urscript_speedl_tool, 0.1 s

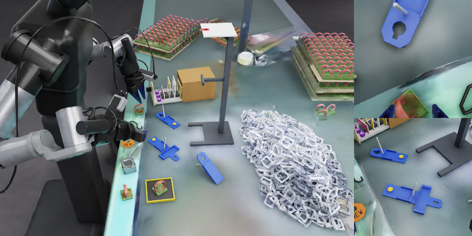R -152 691 803, 42 50 76, 88 0 -48, 103. L -171 864 1204, 33 94 -10, -35 3 -93, 36. Camera 962, -1 63 78, 100 1 0

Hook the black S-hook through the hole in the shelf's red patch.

speedl(in_tool([0.000, 0.000, 0.000, 0.00, 0.00, 0.00]), a=5) # right
rq_move(0) # right
speedl(in_tool([0.004, 0.072, 0.002, -0.13, -0.07, 0.31]), a=5) # left
rq_move(165) # left
